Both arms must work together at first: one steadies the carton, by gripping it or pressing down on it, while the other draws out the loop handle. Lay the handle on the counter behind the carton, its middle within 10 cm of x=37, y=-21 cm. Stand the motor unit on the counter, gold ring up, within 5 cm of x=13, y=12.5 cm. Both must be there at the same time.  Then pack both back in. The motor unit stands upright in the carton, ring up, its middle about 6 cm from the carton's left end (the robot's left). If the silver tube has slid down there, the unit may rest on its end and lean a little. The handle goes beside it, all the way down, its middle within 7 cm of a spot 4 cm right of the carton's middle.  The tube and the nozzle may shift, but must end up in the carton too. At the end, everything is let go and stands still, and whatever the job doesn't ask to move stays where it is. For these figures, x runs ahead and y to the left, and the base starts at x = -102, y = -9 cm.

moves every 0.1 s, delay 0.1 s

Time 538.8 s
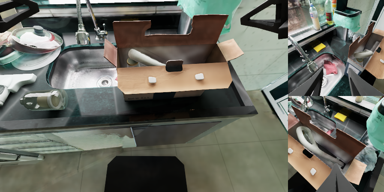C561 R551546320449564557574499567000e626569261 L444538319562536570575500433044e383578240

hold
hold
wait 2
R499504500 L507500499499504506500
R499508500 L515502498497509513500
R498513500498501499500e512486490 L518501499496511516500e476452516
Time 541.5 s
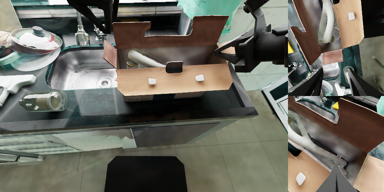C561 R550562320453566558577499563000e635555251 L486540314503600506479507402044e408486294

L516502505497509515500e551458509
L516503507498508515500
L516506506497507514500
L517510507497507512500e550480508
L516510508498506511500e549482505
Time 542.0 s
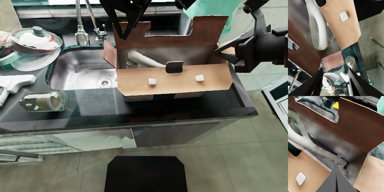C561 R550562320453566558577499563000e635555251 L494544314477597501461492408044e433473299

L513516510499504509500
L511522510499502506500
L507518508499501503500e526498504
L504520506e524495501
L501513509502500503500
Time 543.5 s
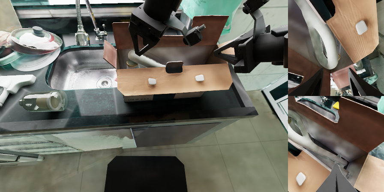C561 R550562320453566558577499564000e635556251 L499559319470595501458487410044e453471302

L502504501
L501504501
L501503501
L501502501
hold
hold
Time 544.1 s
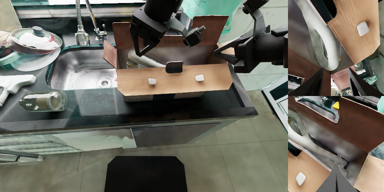C561 R550562320453566558577499564000e635556251 L500560319470595500458487410044e453472303

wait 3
R499509500 L498505501
R498518500 L497511502
R498520498 L496514501
R499514499 L495513502
R500508500 L495510502
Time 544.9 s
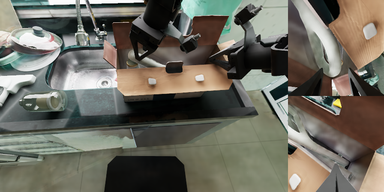C561 R550569320453566558577499564000e634558249 L499565320469595501457487411044e453476305

R500509500 L495508501
R500507499 L495507501
R501505499 L495506501
R501505499497500499500 L495503500500499500460
R501506499497500499500 L496500500501499500460
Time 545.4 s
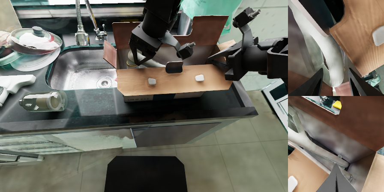C561 R549569320452564560577498564000e634558249 L498570320469595501457487411027e453479306

R501505499 L496498500500499499471
R501505499 L497498500500499499476e492501501
R501505499 L497498500500499500476
R501505499 L496498500500500500476
R501505499 L494488500
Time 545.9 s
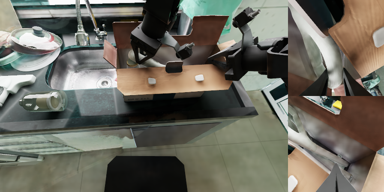C561 R549569320452565560577498564000e634558249 L498570320470595501458487410025e452478306

R501505499 L490479501
R501505499 L486471501
R502505499 L486466501502500499490
R502505499 L482465500502502497490
R502505499 L478465498502503496490
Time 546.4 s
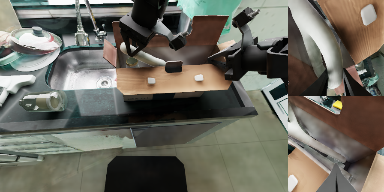C561 R549569320452565560577498564000e634558249 L491561320470596501457487411025e444473302

R502505499 L485472498502502496490
R502505499 L486472497502503496490
R502505499 L483470495502505495490
R502505499 L485470497503503495490
R502505499e498503498 L485468498504502493490
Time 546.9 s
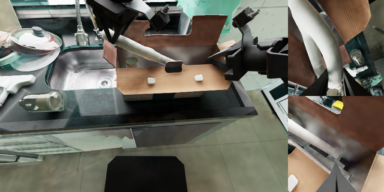C561 R549569320452565560577498564000e634558249 L480549320478597503454493411025e430468295

R502505499e498503498 L485468496505504491490
R501505499 L488471497505503492490
R502505499 L488471497505502491490e472489476
R502505499 L492473496506504491490e474492477
R502505499 L489470497507503491490
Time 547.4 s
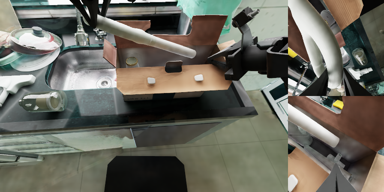C561 R549569320452565559577498564000e634559249 L473539320492599511450505414025e416466287

R502505499 L494480497504502494490
R502505499 L497483497504502495490
R502505499 L499482497504503495490
R502505499 L497480497504503494490
R502505499 L497482498505502496490
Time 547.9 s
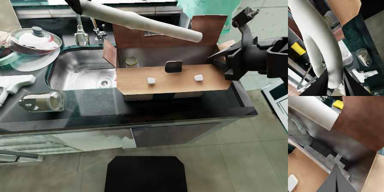C561 R549569320452565559577498564000e634559249 L470533319502599515449514415025e406467280

R502505499 L499484498504502496490
R502505499 L499485497503502497490
R502505499 L498485498504502497490
R502505499 L499485498504502496490
R502505499 L500486497503502497490
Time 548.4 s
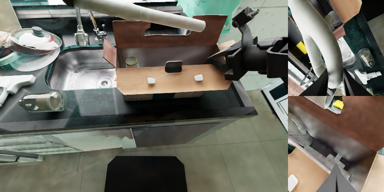C561 R549569320452565559577498564000e634559249 L468530319508598518450520416025e402468277

R502505499 L501489498
R502505499 L503491498
R502505499 L503491498
R502505499 L503491498
R502505499 L503491498
R502505499 L502493499
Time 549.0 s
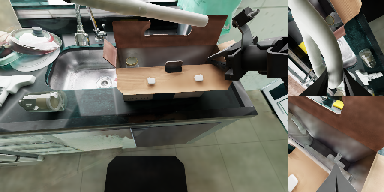C561 R549569320452565559577498564000e634559249 L468528319509598520449521417025e400468276

R502505499 L501496499
R502505499 L501498499
R502505499 L501498500
R502505499 L501498499
R502505499 L500498500
R502505499
R502505499
R502505499
R502505499 L503500515502503498490
R502505499 L505501530504507497490
R502505499 L506505540502506494490
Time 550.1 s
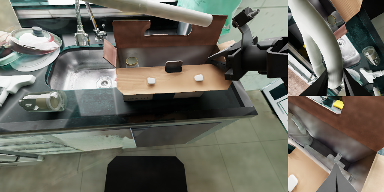C561 R549569320452565559577498564000e634559249 L468526323511596524443526423025e401470278

R502505499 L505505529500502496490
R502505499 L505503528500502495490
R502505499 L506502534502506496490
R502505499 L508506541502505494490
R502505499 L506506528500503495490
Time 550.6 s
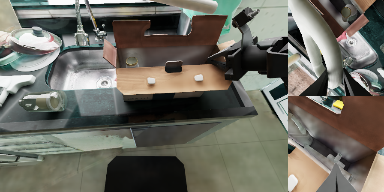C561 R549569320452565559577498564000e634559249 L470528339518594529434533432025e403481287

R502505499 L507503527500503494490
R502505499 L506503534502506496490
R502505499 L512507539500506492490
R502505499 L508503522499504495490
R502505499 L509502519500505495490
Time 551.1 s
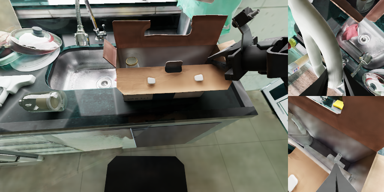C561 R549569320452565559577498564000e634559249 L472527356527591532431542441025e408489295

R502505499 L507508530502508496490e512492505
R502505499 L513513527500510495490
R502505499 L498510521502503503490
R502505499 L500507521500503498490
R502505499 L503508531502507496490e516492507
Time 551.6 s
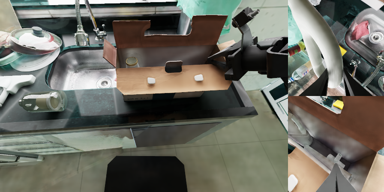C561 R549569320452565559577498564000e634559249 L477530366540587530427550454025e412487297

R502505499 L497513531501503499490e517494508
R502505499 L496520527500502499490
R502505499 L498524528501504497490
R502505499 L497527520
R502505499 L495539512496500500490
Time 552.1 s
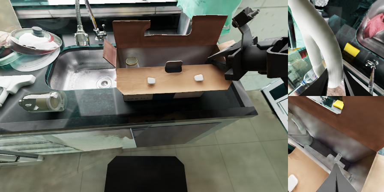C561 R549569320452565559577498564000e634559249 L479536379546584530425555463025e417488301

R502505499 L498540510497502499490
R502505499 L498541509
R502505499 L499543505497500500490
R502505499 L499544503
R502505499 L498547502497500500490
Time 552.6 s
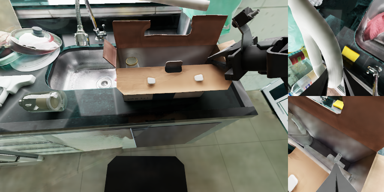C561 R549569320452565559577498564000e634559249 L479552382549583527425556465025e419496304

R502505499 L498535500497500500490
R502505499 L498534501
R502505499 L500538501498500501490
R502505499 L500547499
R502505499 L500538499
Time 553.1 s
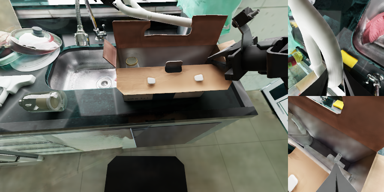C561 R549569320452565559577498564000e634559249 L480569382550583524425555465025e420506307

R502505499 L499535498
R502505499 L500537500
R502505499 L501545497498500500490
R502505499 L501538496e503525503
R502505499 L499536497
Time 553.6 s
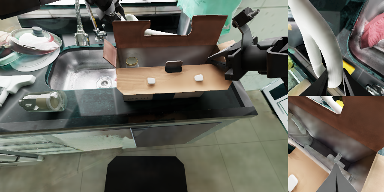C561 R549569320452565559577498564000e634559249 L481584381549584524424555466025e422516308

R502505499 L502535498
R502505499 L503543497
R502505499 L501536495
R502505499 L501535497
R502505499 L501537499
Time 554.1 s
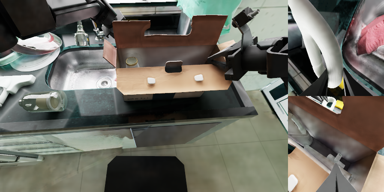C561 R549569320452565559577498564000e634559249 L482596381551583524425556466025e424524309

R502505499 L501542498499499501490
R502505499 L500536494
R502505499 L498528497499499502490
R502505499 L499524500
R502505499 L501525499500499501490
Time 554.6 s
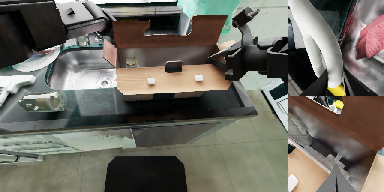C561 R549569320452565559577498564000e634559249 L484607382550583526425556466025e427530309

R502505499 L500522496
R502505499 L498520495
R502505499 L498516498
R502505499 L499518497
R502505499 L500519496
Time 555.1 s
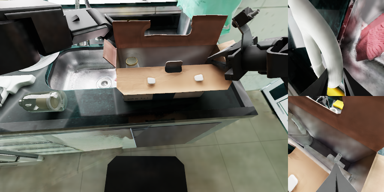C561 R549569320452565559577498564000e634559249 L485612382550582526425557466025e430534310

R502505499 L499518497
R502505499 L499517498500499501490
R502505499 L499516497
R502505499 L498515495
R502505499 L499512496
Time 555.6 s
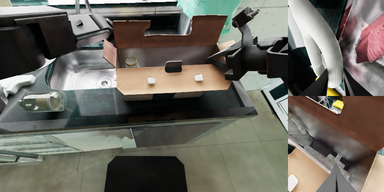C561 R549569320452565559577498564000e634559249 L485615382550582527425557466025e431536310

R502505499 L499510497499500501520
R502505499 L499509496499500501520
R502505499 L498510496498500501518
R502505499 L498510495
R502505499 L498509496
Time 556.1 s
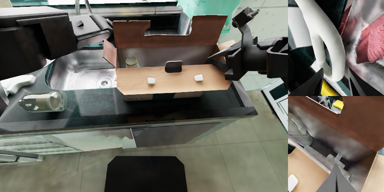C561 R549569320452565559577498564000e634559249 L485616382550582527425557466043e431536310

R502505499 L499506497
R502505499 L499502499
R502505499
R502505499
R502505499
R502505499
R502505499
R502505499
R502505499
R502505499
R502505499
R502505499
R502505499
R502505499
R502505499
R502505499 L497486502
R502505499 L494473504
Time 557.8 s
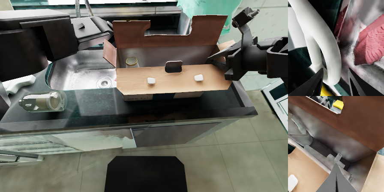C561 R549569320452565559577498564000e634559249 L485618381550583526425556465043e431535310

R502505499 L494451507
R502505499 L493432510503500500500
R502505499 L495425508503501499500
R502505499 L499427504502502498500
R502505499 L500429501502501498500
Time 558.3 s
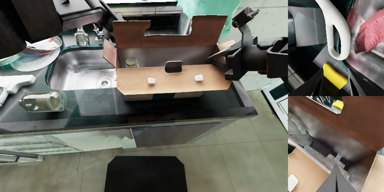C561 R549569320452565559577498564000e634559249 L481594383547584525423553465043e425522309

R502505499 L499429500502501498500
R502505499 L498428497502502498500
R502505499 L498428496503501498500
R502505499 L498430494502500498500
R502505499 L499433492
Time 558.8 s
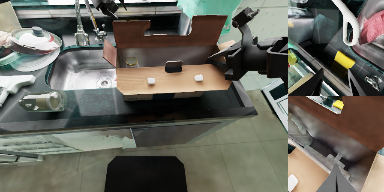C561 R549569320452565559577498564000e634559249 L479564382547584525424554464043e419505306

R502505499 L501442489500498498500
R502505499 L502450485498495498500
R502505499 L503460481497493499500
R502505499 L505464478497492499500e489491492
R502505499 L507469474496491499500e489498494
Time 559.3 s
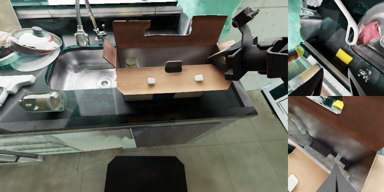C561 R549569320452565559577498564000e634559249 L479544373543587525430550448043e416497303

R502505499 L510474471494490498500
R502505499 L509482470494490499500
R502505499 L512488469493489498500
R502505499 L512496468491488498500e493495495
R502505499 L510496475491485498500e495456486
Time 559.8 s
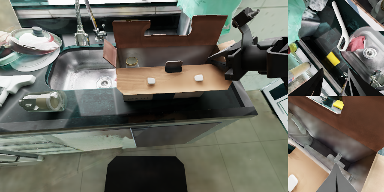C561 R549569320452565559577498564000e634559249 L488539357545587519445544429043e413499301

R502505499 L488498476492481507500
R502505499 L490495470493483505500
R502505499 L500501463492487505500
R502505499 L505501460491488504500
R502505499 L505499460490488503505
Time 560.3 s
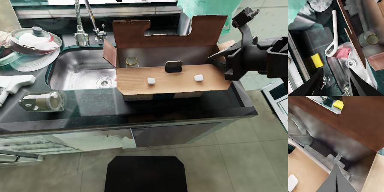C561 R549569320452565559577498564000e634559249 L489539342533593514474523406044e412482295

R502505499 L503497461491488502505
R502505499 L504500462492488501500
R502505499 L505502461491489501500
R502505499 L504506464491490501500
R502505499 L504508468493491502500
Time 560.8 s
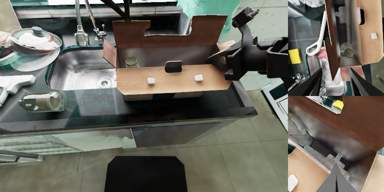C561 R549569320452565559577498564000e634559249 L492542329530595508497509400048e411478292

R502505499 L502514472494493501500
R502505499 L502519475495495501500e494510502
R502505499 L500527483496497500500e494519507
R502505499 L500533487496500499500
R502505499 L498527492
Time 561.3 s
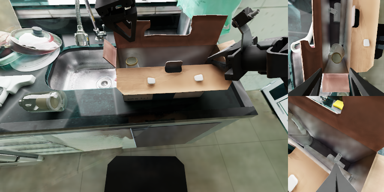C561 R549569320452565559577498564000e634559249 L494554322528596504508502400048e411482294

R502505499 L498520494
R502505499 L498518494
R502505499 L499516494
R502505499 L499513494
R502505499 L499509494
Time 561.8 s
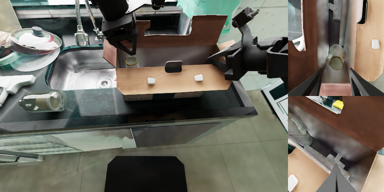C561 R549569320452565559577498564000e634559249 L493562323528596504509501400048e411487297

R502505499 L499507495
R502505499 L499507495
R502505499 L499508495e497509502
R502505499 L499508495e497510502
R502505499 L500505495
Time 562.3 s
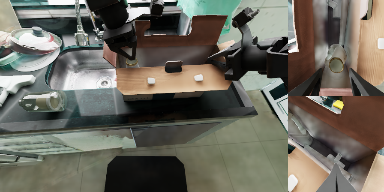C561 R549569320452565559577498564000e634559249 L493567322528596503509500400048e411489298

R502505499 L501499497
R502505499 L501497497
R502505499 L500497497
R502505499 L500497497
R502505499 L500498497
R502505499 L500499497
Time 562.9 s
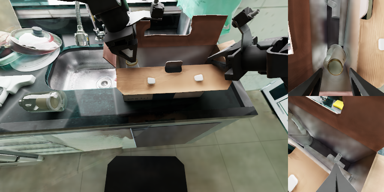C561 R549569320452565559577498564000e634559249 L493567322528596503508501400048e411491298

R502505499 L499499498
R502505499
R502505499
R502505499
R502505499
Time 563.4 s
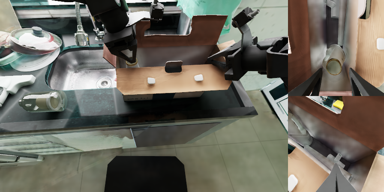C561 R549569320452565559577498564000e634559249 L493567322528596503508500400048e411492298

R502505499
R502505499
R502505499 L499508501
R502505499 L499516503
R502505499 L498520502
R502505499 L498519504
R502505499 L498516504
R502505499 L498514505
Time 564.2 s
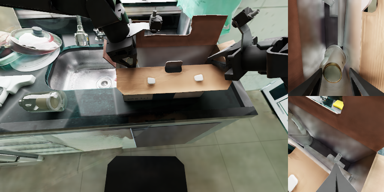C561 R549569320452565559577498564000e634559249 L493574321529596502506500400048e411495300

R502505499 L499508505
R502505499 L499505504e500505502
R502505499 L499503503499499501460e500504501
R502505499 L499503503499499500460
R502505499 L499503502499500500462
